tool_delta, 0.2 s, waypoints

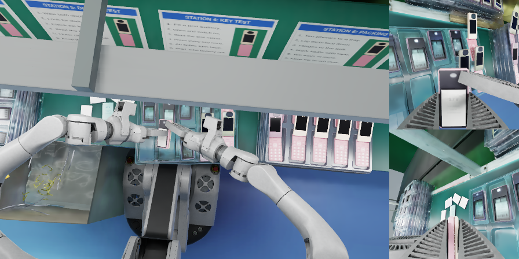R -92 1128 192, -72 51 47, 60 80 5, 16. L -131 1124 163, 57 81 9, 81 -55 -20, 43. Camera 1328, 0 99 15, 100 0 0

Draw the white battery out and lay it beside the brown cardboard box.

R500500500500500500484 L501500505500501501501
